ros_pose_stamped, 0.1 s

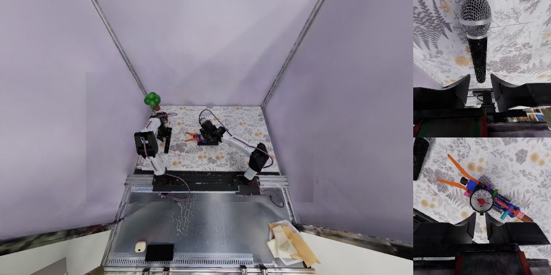R 290 4 169, 53 36 -77, 54 -84 -2, 27. L 316 342 68, 2 -1 -100, 1 -100 1, 53. Camera -175 -4 972, 50 0 -87, 1 -100 0
right_pose: {position: {x: 0.2896, y: 0.0045, z: 0.1685}, orientation: {x: -0.904, y: -0.259, z: -0.323, w: 0.104}}
right_gripper: {position: 0.0268}
left_pose: {position: {x: 0.3164, y: 0.3420, z: 0.0684}, orientation: {x: 1.000, y: 0.005, z: 0.012, w: 0.003}}
left_gripper: {position: 0.0527}

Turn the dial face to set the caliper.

right_pose: {position: {x: 0.2926, y: 0.0025, z: 0.1592}, orientation: {x: -0.904, y: -0.262, z: -0.323, w: 0.101}}
right_gripper: {position: 0.0258}
left_pose: {position: {x: 0.3164, y: 0.3421, z: 0.0684}, orientation: {x: 1.000, y: 0.006, z: 0.012, w: 0.002}}
left_gripper: {position: 0.0530}
